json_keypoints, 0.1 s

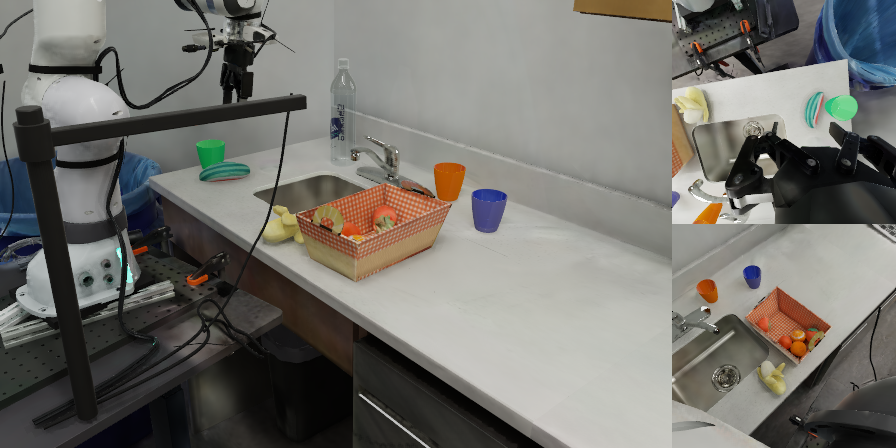R 496 174 202, -18 5 -98, 33 94 -1, 88. Camera -540 -1071 608, 69 60 -41, 66 -75 0
{"arm": {"points": [518.0, 167.9, 319.5, 478.5, 122.9, 202.3, 514.4, 224.6, 200.8]}}

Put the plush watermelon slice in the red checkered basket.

{"arm": {"points": [559.2, 165.8, 280.1, 507.4, 139.8, 162.0, 557.0, 235.3, 168.4]}}
